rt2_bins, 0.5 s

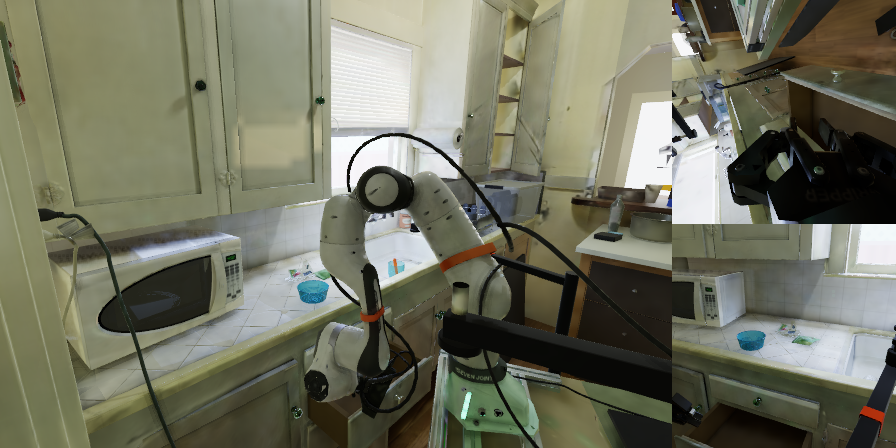R 261 -77 -108, -20 -88 -43, 32 36 -88, 34. Camera 48 813 581, 36 -90 -24, -93 -37 0

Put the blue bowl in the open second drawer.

0 205 111 209 178 123 145 149
